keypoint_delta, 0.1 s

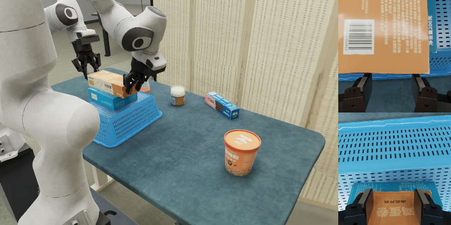R -144 430 963, -32 92 22, -64 -4 -77, 42. L -349 430 1117, 26 93 -26, -63 -3 -77, 42. Camera 626, 0 49 87, 100 1 0

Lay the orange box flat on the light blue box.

R504469485510500507505505499 L490470509506501503506497504
